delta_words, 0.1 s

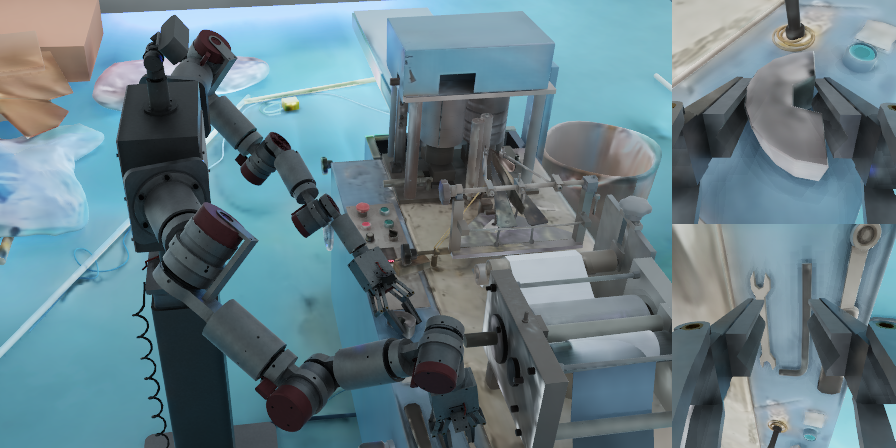R 236 1184 1004, 18 96 20, -97 21 -14, 31. L 172 1250 1400, 54 57 -62, -75 0 -66, 41. Camera 1267, 0 56 83, 100 0 0

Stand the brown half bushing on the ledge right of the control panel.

R right 0 tipaway 0 close 1 L right 1 down 2 away 1 tipaway 0 close 41
